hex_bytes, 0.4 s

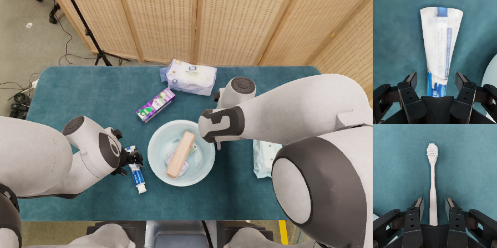R 146 827 308, -5 100 -2, 100 5 0, 36. L -210 823 133, 28 94 -20, 88 -17 44, 62. Camera 859, 0 93 36, 100 0 0

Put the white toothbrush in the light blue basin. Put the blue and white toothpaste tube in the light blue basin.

8027FC8057FE7FA7F6FFF8037FE7F78108067FCBD3
